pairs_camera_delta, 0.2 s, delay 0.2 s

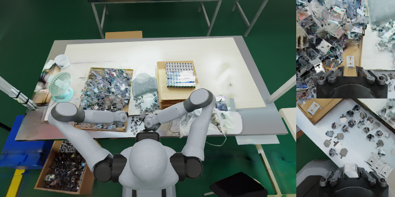R -13 264 1326, -12 40 91, 70 -62 36, 34. L -200 126 1376, -5 0 100, 100 -7 4, 30. Camera 1319, -1 -52 -86

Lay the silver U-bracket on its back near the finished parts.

R: position x=+0 y=+2 z=+6 rotation rx=+0.0 ry=-0.1 rz=+0.2 grip=-34 | L: position x=+1 y=+0 z=+7 rotation rx=+0.0 ry=+0.1 rz=+0.1 grip=+1
